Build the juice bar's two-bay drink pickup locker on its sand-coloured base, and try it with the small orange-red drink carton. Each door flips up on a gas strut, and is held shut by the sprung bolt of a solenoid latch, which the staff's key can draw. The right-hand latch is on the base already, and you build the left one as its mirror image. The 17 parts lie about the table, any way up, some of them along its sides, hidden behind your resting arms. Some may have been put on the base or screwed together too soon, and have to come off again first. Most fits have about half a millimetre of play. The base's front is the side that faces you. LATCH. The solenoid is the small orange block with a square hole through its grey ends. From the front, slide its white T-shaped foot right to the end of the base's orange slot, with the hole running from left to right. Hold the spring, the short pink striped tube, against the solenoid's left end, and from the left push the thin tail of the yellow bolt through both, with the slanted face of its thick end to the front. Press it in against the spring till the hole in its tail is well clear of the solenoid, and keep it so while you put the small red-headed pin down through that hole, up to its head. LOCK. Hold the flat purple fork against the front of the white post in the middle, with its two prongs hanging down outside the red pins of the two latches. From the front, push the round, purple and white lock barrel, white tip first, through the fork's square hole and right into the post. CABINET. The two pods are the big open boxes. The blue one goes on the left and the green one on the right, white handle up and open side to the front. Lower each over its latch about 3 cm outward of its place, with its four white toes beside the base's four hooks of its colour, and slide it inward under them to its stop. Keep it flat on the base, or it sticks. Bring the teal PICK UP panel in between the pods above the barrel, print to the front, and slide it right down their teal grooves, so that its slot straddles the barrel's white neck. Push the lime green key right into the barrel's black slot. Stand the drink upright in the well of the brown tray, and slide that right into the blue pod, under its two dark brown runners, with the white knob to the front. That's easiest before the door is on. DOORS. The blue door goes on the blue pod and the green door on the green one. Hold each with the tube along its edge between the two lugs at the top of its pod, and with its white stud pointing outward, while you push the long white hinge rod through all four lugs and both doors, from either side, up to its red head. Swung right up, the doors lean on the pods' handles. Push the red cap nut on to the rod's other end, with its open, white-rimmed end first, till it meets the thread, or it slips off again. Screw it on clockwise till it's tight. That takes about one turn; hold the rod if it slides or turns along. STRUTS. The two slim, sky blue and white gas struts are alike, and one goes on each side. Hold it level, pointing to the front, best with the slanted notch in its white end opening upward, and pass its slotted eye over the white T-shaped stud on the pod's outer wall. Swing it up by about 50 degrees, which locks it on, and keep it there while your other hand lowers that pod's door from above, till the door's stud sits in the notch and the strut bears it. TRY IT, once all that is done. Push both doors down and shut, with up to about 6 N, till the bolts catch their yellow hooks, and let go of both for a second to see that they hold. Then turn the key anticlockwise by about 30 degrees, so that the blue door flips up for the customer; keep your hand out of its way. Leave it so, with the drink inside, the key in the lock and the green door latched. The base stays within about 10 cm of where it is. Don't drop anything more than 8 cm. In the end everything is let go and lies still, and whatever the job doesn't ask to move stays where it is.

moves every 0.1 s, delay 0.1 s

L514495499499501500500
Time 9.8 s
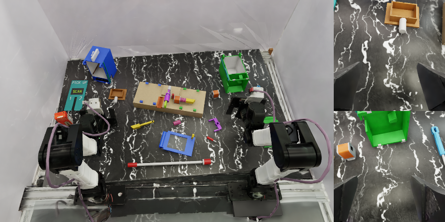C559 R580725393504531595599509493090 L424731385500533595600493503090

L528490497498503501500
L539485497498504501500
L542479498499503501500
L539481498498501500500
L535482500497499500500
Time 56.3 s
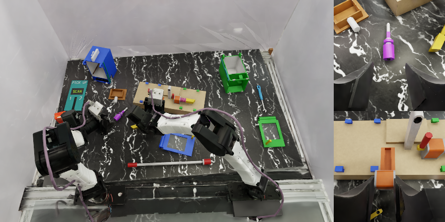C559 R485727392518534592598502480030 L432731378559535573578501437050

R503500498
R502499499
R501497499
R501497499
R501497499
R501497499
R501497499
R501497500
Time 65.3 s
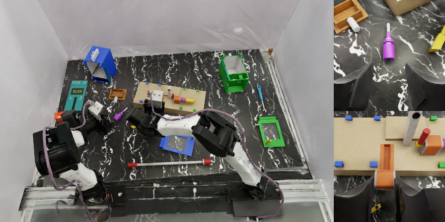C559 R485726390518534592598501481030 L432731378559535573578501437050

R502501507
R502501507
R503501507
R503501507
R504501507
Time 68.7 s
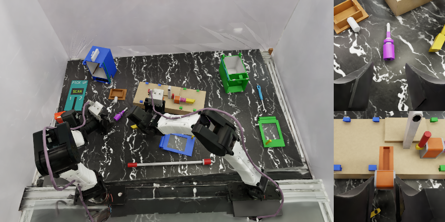C559 R486727392519534592598500480030 L432731378559535573578501437050

R500499501
R500499503
R501499504
R500499505
R501499506
R501499508
R501499509
R501499510
R500500508
R500500507
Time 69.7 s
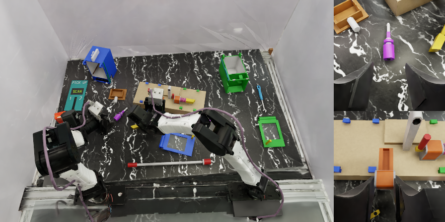C559 R486727392519535592598499480030 L432731378559535573578501437050

R500500507
R500500507
R500500507
R500500507
R500499505
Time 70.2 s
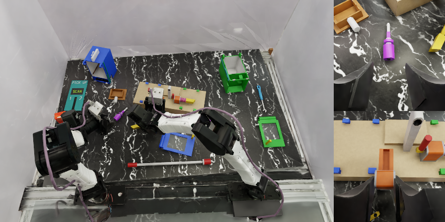C559 R487727394519535592598500480030 L432731378559535573578501437050

hold
R498499499
R498499498
R498499498
R499499499
R499499499
R499499499
R498499499
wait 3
R501499506
R503499512
R503499517
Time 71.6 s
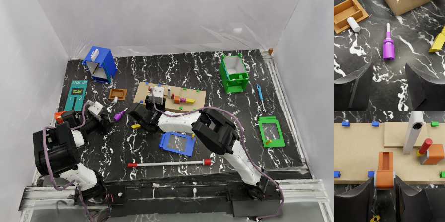C559 R487727395519534592598500480030 L432731378559535573578501437050

R504499522
R505499524
R505499527
R506499530
R506499530
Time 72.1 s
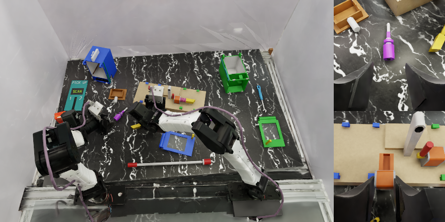C559 R487727396518535592598499481030 L432731378559535573578501437050

R506499533501501503490
R507499535501501503490
R508499538501501504490
R508499541501501504490
R508499541501502505490
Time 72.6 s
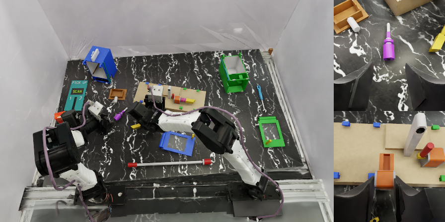C559 R487727396518535592598497482030 L432731378559535573578501437050

R508499541501502505490
R508499541502502506490
R508499541502502506490
R508499541502502507490
R508499541502502507490
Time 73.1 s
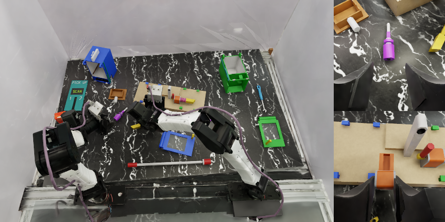C559 R487727396519535592598495482030 L432731378559535573578501437050

R508499541502502507490
R508499541502502507490
R508499541502502507490
R508499541502502507490
R508499541502502507490
R508499541502502507490
R508499541502502507490
R508499541502502507490
R500500500500500500490
hold
R500500497
R501501498
R501501498500501502490
R502501498501501503490
R502501498501501504490
R502501498501502506490
R502501498501502506490
R502501498501502506490
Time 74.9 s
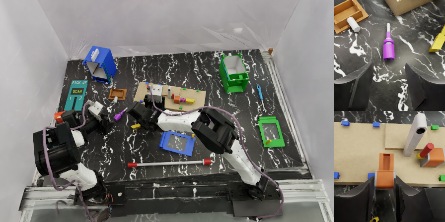C559 R487727396519535592598496481030 L432731378559535573578501437050

R501501497501501505490
R501502497501501504490
R501501497500500504490
R501501498
R501501498
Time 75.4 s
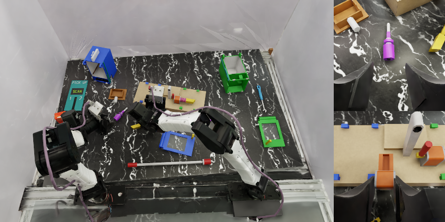C559 R487727396520534592598500479030 L432731378559535573578501437050

R500501498
R500502497
R500501498
R500501498
R501501499
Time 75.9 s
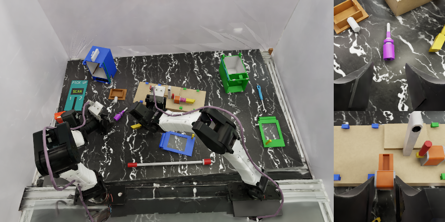C559 R487727396519535592598502479030 L432731378559535573578501437050

R501501499
R501501499
R502501504
R504501510
R504500515
R505499520
R506499524
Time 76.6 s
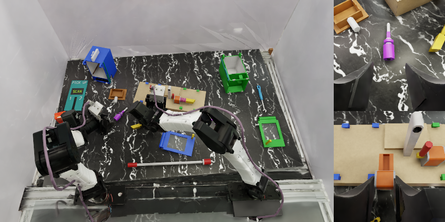C559 R487727396518536592598501480030 L432731378559535573578501437050

R506499526
R506499527
R506499527503503500490
R507499529503503500490
R507498532503503501490
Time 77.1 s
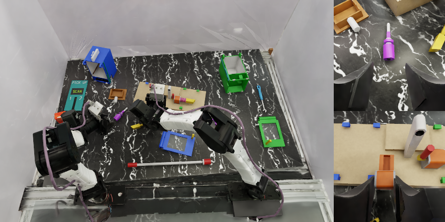C559 R487727397516538591598500482030 L432731378559535573578501437050

R508498535503503501490
R508498537503503501490
R509498537503503501490
R509497537504503501490
R509497537504503501490
R509497537504504501490
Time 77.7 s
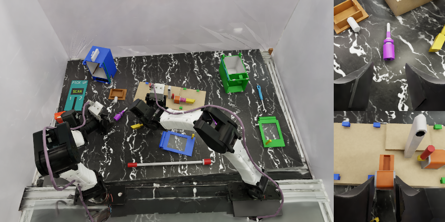C559 R487727397516538591599499483030 L432731378559535573578501437050

R509497537504504501490
R509497537504504501490
R508498537505503501490
R508498537505503501490
R508498537505503501490
R508498537505503501490
R509498537505503501490
R509498537505503501490
R509498537505504501490
R500500500500500500490
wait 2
R501501502
R500501501501501500490
R498501499502501500490
R498501499503502500490
R499501499505503500490
R500501500505503500490
R501501501505503500490
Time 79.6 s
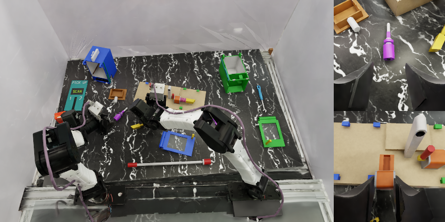C559 R487727397516539591598500483030 L432731378559535573578501437050

R501501501504503500490
R501501501504503500490
R501501501504503500490
R501501501504503500490
R501501501503502499490
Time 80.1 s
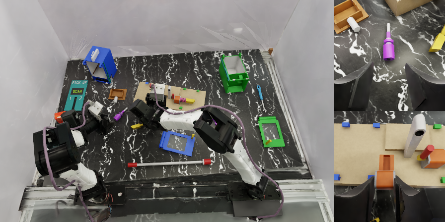C559 R487727397517538591598500482030 L432731378559535573578501437050

R501501502502502499490
R500501502
R500501502
R500501502
R500501502
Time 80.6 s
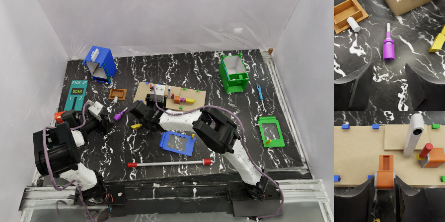C559 R487727397518535592598502480030 L432731378559535573578501437050

R500501502
hold
hold
hold
R500500506
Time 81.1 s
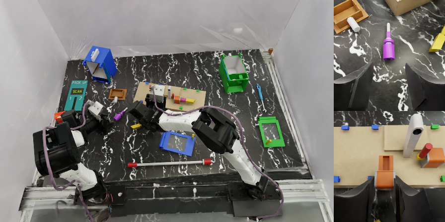C559 R487727397519534592598501479030 L432731378559535573578501437050

R503500512
R504499517
R504498521
R504498520
R503498517
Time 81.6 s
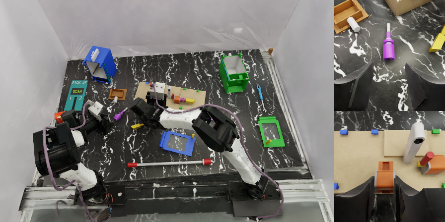C559 R488727400519535592598501479030 L432731378559535573578501437050

R503498514
R502498510
R502497510
R502497511
R502497512
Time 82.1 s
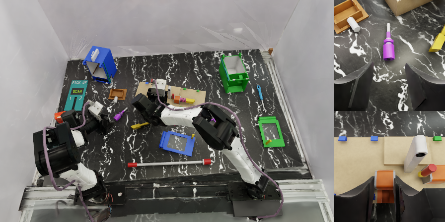C559 R489727404519535592598500480030 L432731378559535573578501437050

R502496512
R502496509
R501497506
R501497505
R501497505
